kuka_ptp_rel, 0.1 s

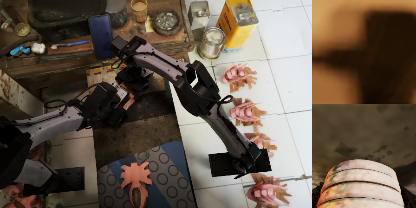R joints 43 144 122 -69 -21 88, 305 43 16, -26 25 -93, -71 -70 1, 70. L joints -43 94 41 -11 0 -1, 246 96 14, 32 -30 -90, -68 -73 0, 65. Camera -48 -40 933, 31 -1 -95, -10 -100 -2

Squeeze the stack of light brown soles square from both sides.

R: GRIP(65.2)
L: PTP_REL {A1 0.09, A2 -0.06, A3 0.04, A4 -0.10, A5 0.04, A6 0.09}
L: GRIP(60.2)
